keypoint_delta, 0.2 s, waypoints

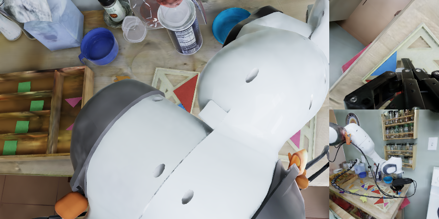R 173 833 323, -1 100 -1, -77 -2 -64, 0. Camera 856, -22 93 30, 97 23 0

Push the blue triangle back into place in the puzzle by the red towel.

R499506500502500502502500502
